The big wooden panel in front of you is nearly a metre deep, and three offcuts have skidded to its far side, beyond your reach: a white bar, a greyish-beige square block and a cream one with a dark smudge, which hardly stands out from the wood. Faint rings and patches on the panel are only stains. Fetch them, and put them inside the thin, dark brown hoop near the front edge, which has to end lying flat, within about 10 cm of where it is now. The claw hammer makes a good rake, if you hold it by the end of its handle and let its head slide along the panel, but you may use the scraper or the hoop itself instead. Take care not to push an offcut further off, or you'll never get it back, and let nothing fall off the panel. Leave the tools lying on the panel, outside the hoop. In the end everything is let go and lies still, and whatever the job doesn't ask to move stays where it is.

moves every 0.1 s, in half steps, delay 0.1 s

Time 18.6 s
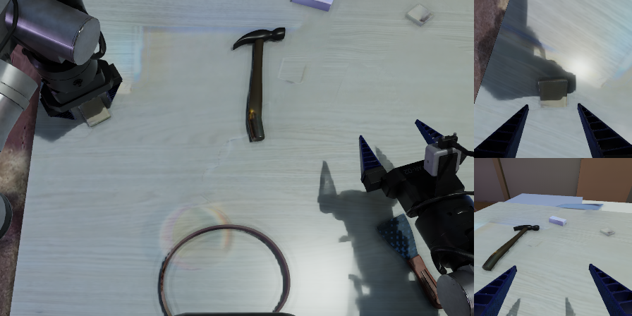C571 R578680327471525592595499530104e602692206 L445707344495600508585500553072e429638279

L496532503
L496518503500498500460
L500510502500500500460
L501504504502500500460
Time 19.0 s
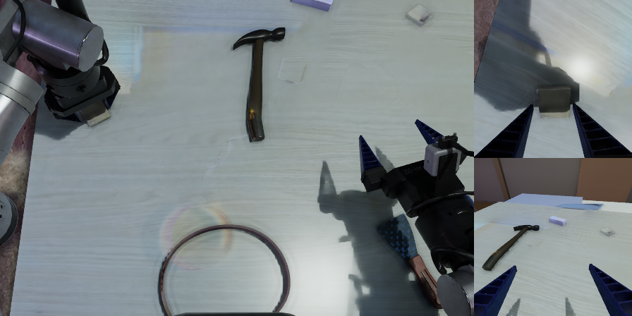C571 R578680327471525592595499530104e602692206 L445712344495600508585500553051e429640279

L501502504502500500460
L502482500502500500460
L503462495502500502460
L509446491
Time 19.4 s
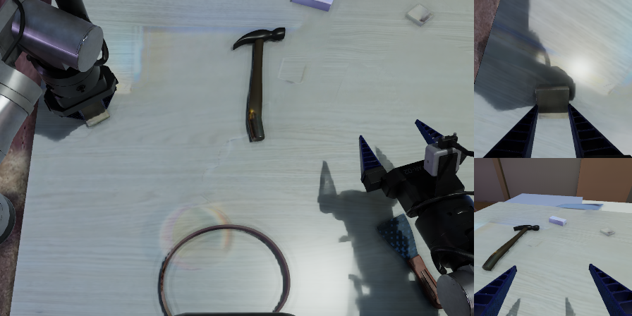C571 R578680327471525592595499530104e602692206 L445710344495600508585500553044e429640279

L512442488
L507464493
L504488499
hold
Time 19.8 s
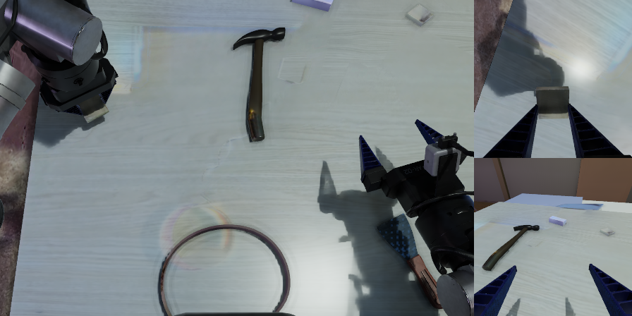C571 R578680327471525592595499530104e602692206 L446702342494599509585500553044e427635278

hold
L515498477498504498490
L529498455498508498490
L549500424498516500490
L565500399498520500490
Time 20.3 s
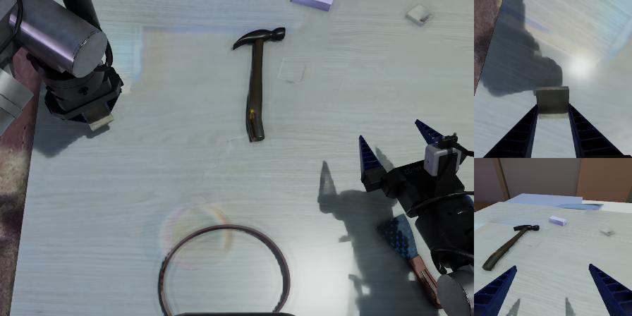C571 R578680327471525592595499530104e602692206 L451701336496600508586500550044e422635277

L575500383498524498490
L576500379496526499490
L576500379496526501490e491482493
L576498379498524500490e504478499
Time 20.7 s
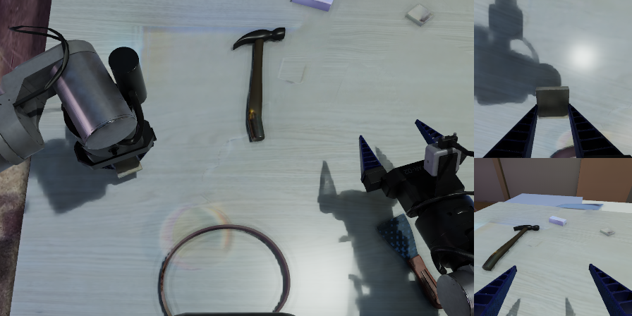C571 R578680327471525592595499530104e602692206 L466701312498600506593500537044e415634273

L577496383500526500490
L579498382498526498490
L583496382498526498490
L583496382500526498490
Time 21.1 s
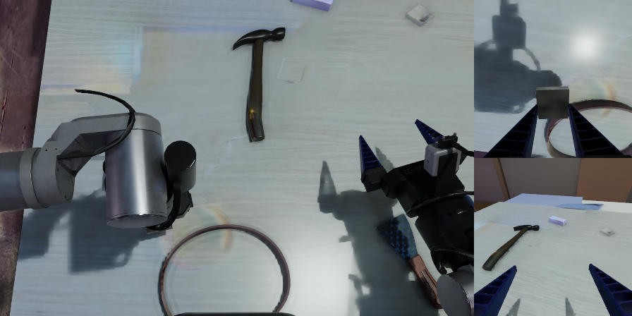C571 R578680327471525592595499530104e602692206 L482701287498600505598501521044e420632275

L581496384500524498490
L579496384498524498490
L561510409498520498490e575486513
L544524430500514498490e558494507
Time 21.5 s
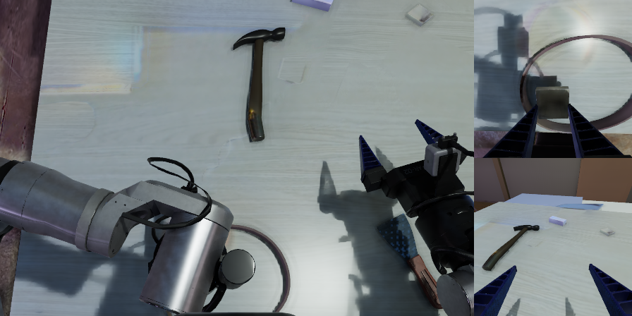C571 R578680327471525592595499530104e602692206 L498700264499600503600501505044e435631280

L518542461500506500490
L507550483
L501544492
L501532492
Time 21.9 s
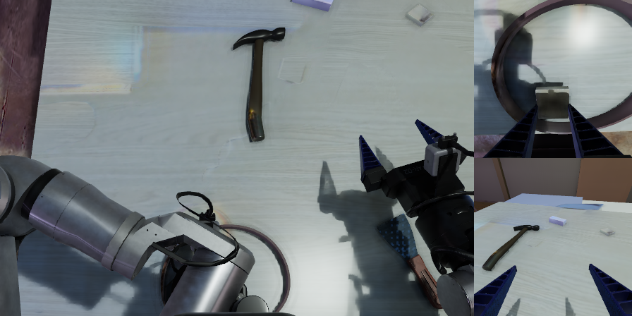C571 R578680327471525592595499530104e602692206 L502708257500600504600500501044e442632281

L501518494
L501508494
L503502495
L503502495
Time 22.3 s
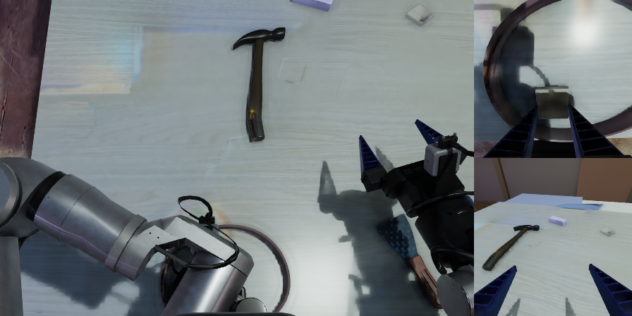C571 R578680327471525592595499530104e602692206 L502711257499600504600501501044e443634281

L502502498
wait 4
L500504500
L500506500
L500506500500500500516
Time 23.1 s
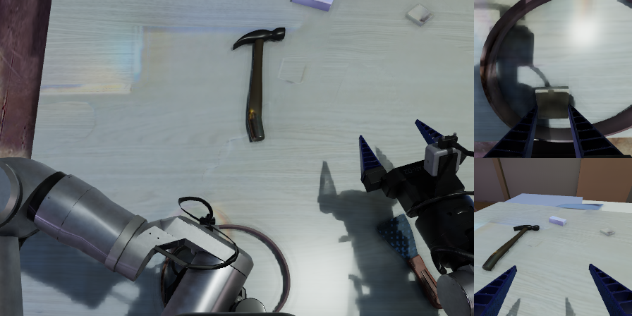C571 R578680327471525592595499530104e602692206 L502712256500600503600500501044e442634281

L500504500500500500516
L498478500498500500513
L500454500
L490430516504500499540
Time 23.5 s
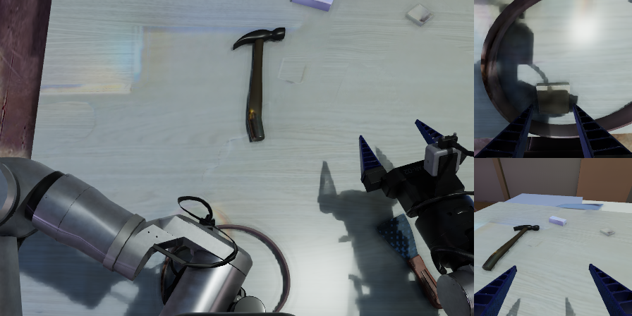C571 R578680327471525592595499530104e602692206 L502709255500600502600500501059e441633281

L477416522506500499540
L448434541508500501530
L422458555512500500512
L400472560512498502500
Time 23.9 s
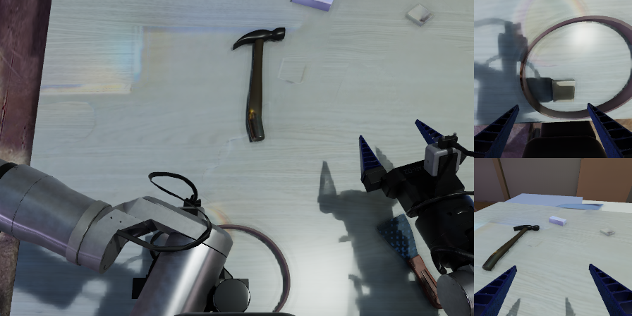C571 R578680327471525592595499530104e602692206 L494696262501600506600499500102e431626277

L389478564512500502500
L385480567512500502500e382484429
L385480569512498502500e390482418
L391480568512496500500
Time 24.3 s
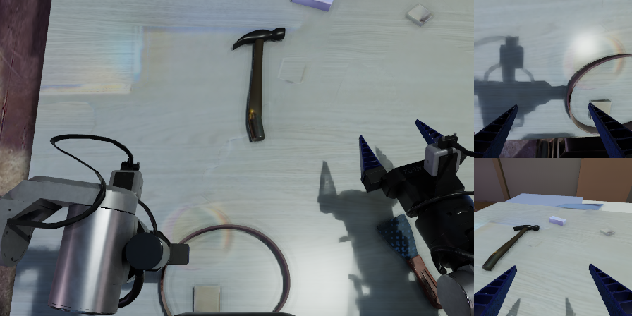C571 R578680327471525592595499530104e602692206 L471691276500599515600500499103e408623266

L391480568512496498500
L399480564512498498500
L404480560510496498500
L430486545508496499500
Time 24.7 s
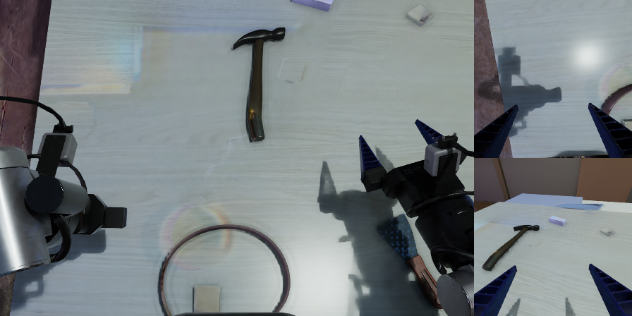C571 R578680327471525592595499530104e602692206 L449687290500597524600500499103e392621249

L452490532506496499500
L478494516
L493496505
hold
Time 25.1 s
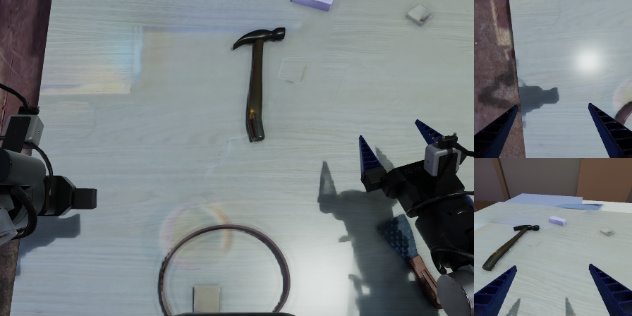C571 R578680327471525592595499530104e602692207 L440686295500596527600500501103e388620242

hold
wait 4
R490506502491502497461
R478510501483504495461
R456510503472504492475
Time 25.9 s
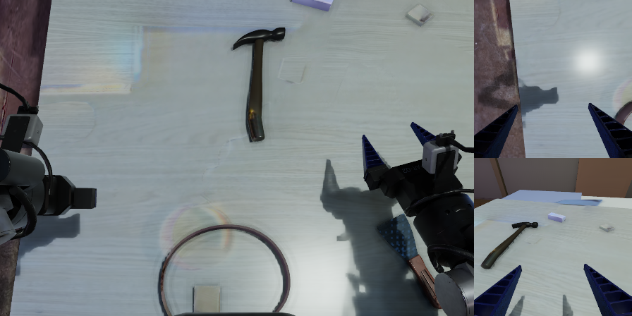C571 R577681327473530592596500528080e604691210 L440685295500596527600500501103e388620241

R444516505462508490494
R433516509459508486500
R427520509457508486500
R413522512462508490500
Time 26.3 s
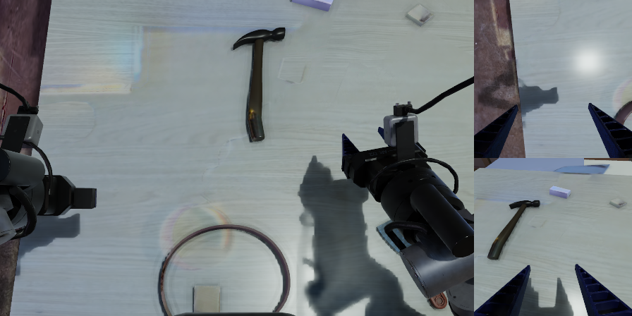C571 R566686328483558580598501520065e607683234 L440685295500596527600500501103e388620241

R399522516469508493500e451436641
R385526516477508496500e437448615
R385526516487508494500
R385524514491506497500
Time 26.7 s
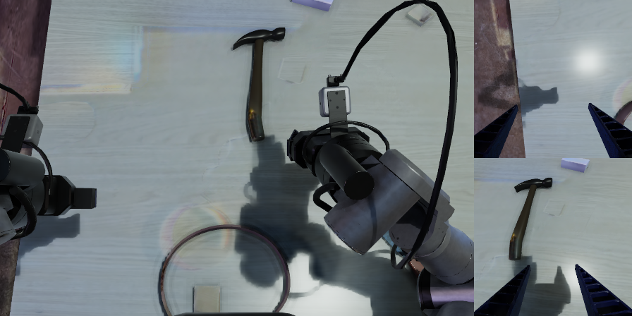C571 R545692331491573567599501512065e597672261 L440685295500596527600500501103e388620241

R391522515494506499500e419474563
R423516512496506499500e448466545
R449510508
R474506504
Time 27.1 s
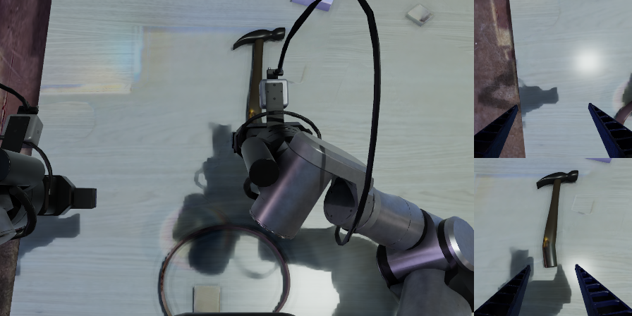C571 R525696333495576564600501508065e582668272 L440685295500596527600500501103e388620241

R492502501e497490507
Re503490504
hold
hold
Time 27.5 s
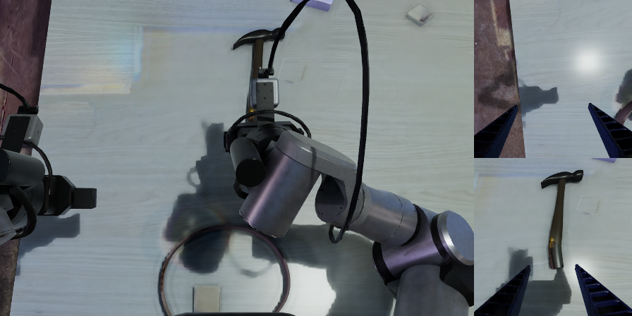C571 R523696334495576564600501508065e581667274 L440685295500596527600500501103e388620241

hold
R502518510
R501538520500502500500
R506558525e514500496
R504566528e514498496
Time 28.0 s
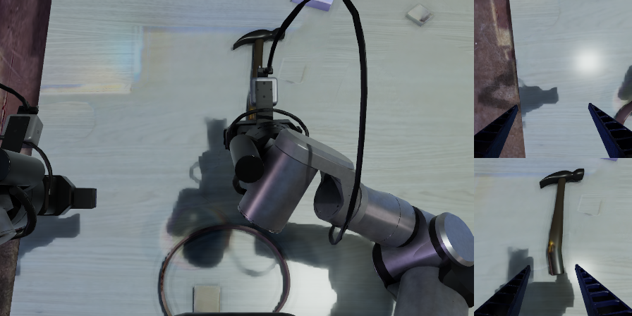C571 R523701337495576565600501507065e581668273 L440685295500596527600500501103e388620241

R507550521
R506536511
R503528504
R502526500
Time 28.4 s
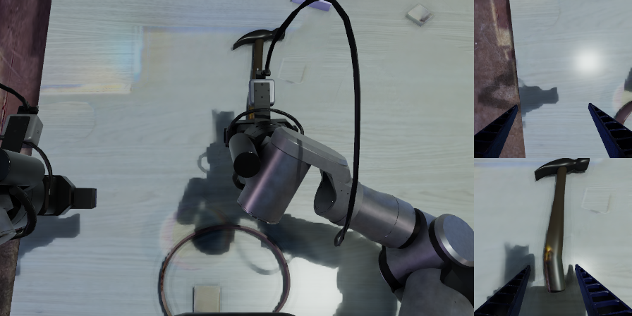C571 R524710341495576565600501507065e583669272 L440685295500596527600500501103e388620241

R500516498498500498460e504492501
R500506498498500498460e505486505
R500498502500500500460
R500500502500500500468
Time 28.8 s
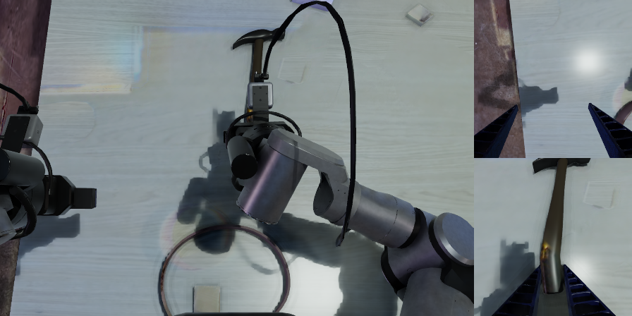C571 R524713340496577564600500507032e583668272 L440685295500596527600500501103e388620241

R500500502500500500468
R500500500500500500468
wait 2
R506490501
R512478500502500500490
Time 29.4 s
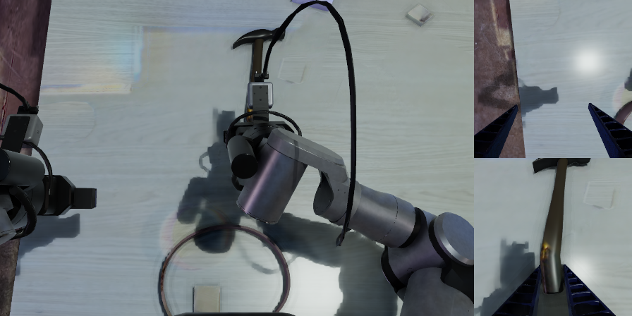C571 R524713340496577564600500507032e584668272 L440685295500596527600500501103e388620241

R545480503508502501490
R574488505512502502490
R600498503512504500490
R604498504512502500490
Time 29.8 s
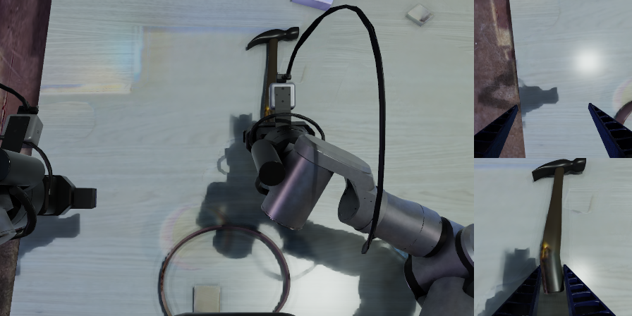C571 R535710341496573568600500506032e593667267 L440685295500596527600500501103e388620241

R608498503512502500490
R610498503514502500490
R610498503514502500490
R610498503512504500490
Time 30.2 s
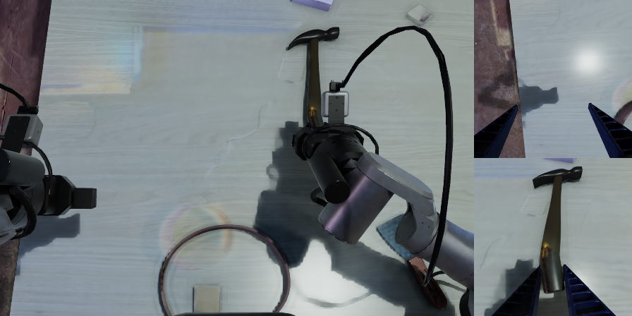C571 R557710342496567574600500506032e610663252 L440685295500596527600500501103e388620241

R610496503514504500490
R610496503514502500490e544472420
R589500502510502500490e529482439
R571498501508504499490
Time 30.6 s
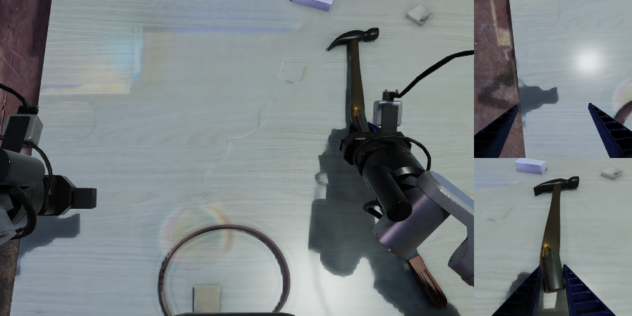C571 R578710342496559580600501505032e621657237 L440685295500596527600500501103e388620241

R536498500
R514498502
R502498502
R502498502
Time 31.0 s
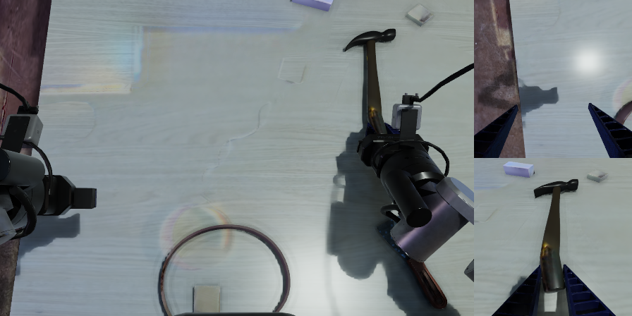C571 R584710342497557582600500504032e622655234 L440685295500596527600500501103e388620241

R502498502
R502498502
R502498502
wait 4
R502500526
R502500550
R499498581500498502490
R498498604
R504496613
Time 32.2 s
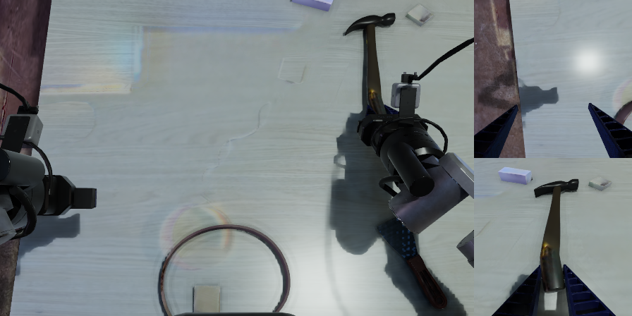C571 R585710355497557582600500504032e618658242 L440685295500596527600500501103e388620241

R506498613
R504498603
R498496593
R469496562500498500490e445512551
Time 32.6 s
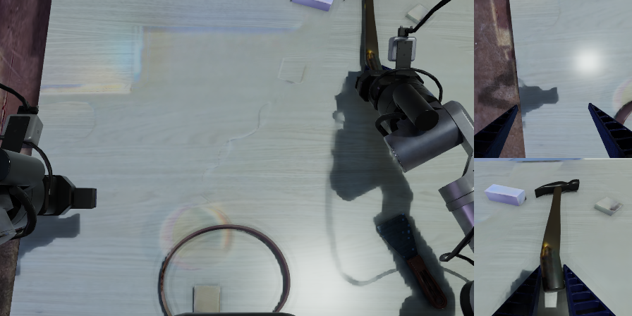C571 R586710377496557582600500504032e607662257 L440685295500596527600500501103e388620241

R442496533500494500490e457514533
R419498515500492502490
R412496508500492502490
R421496498500484500490
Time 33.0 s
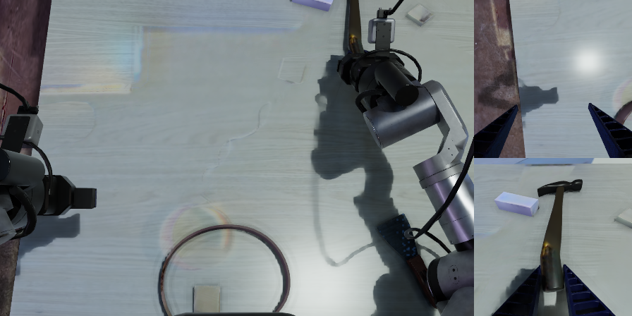C571 R575710383495558582600500507032e599664264 L440685295500596527600500501103e388620241

R434496492502480500490
R476496477502470502490
R504500463500458500490
R531502453500460498490
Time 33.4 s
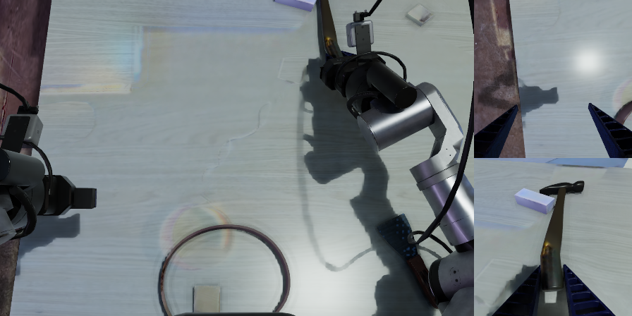C571 R566709380478557579596500526032e600663263 L440685295500596527600500501103e388620241

R530504447500458500490
R517502428498470502490
R504502408498482502490
R483502391500488500490
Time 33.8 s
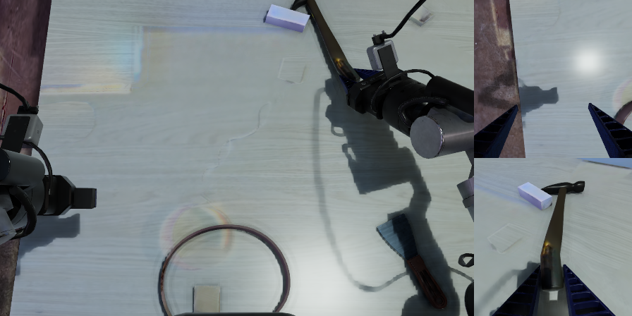C571 R571709367460557571587500549032e611660253 L440685295500596527600500501103e388620241

R470502383e553482413
R463502380e545474414
R463502380
R465502380
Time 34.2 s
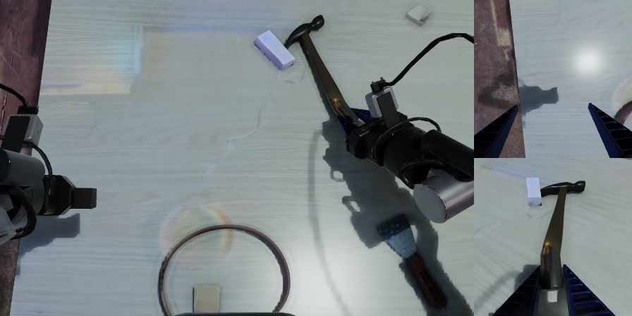C571 R567709344458557571586500551032e621654236 L440685295500596527600500501103e388620241

R465504378
R465504382
R466502386
R475502415
